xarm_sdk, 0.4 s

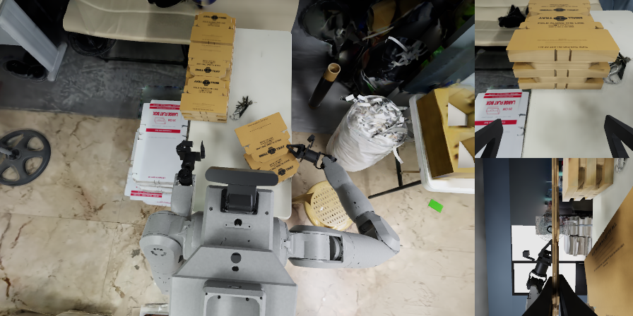R 474 -233 197, 35 94 0, 0 -1 -100, 6. L 452 248 206, 93 1 -36, 1 -100 0, 90. Camera -5 6 1470, 30 1 -95, 8 -100 1
right.set_servo_cartesian([474.1, -232.9, 196.8, -90.3, -0.4, -20.6])
right.set_gripper_position(53)
left.set_servo_cartesian([452.5, 248.3, 206.0, 179.8, -69.1, 0.8])
left.set_gripper_position(846)

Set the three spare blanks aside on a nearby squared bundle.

right.set_servo_cartesian([512.3, -190.7, 201.8, -90.4, 0.0, -20.5])
right.set_gripper_position(0)
left.set_servo_cartesian([451.5, 249.3, 204.1, 179.8, -69.1, 0.8])
left.set_gripper_position(843)
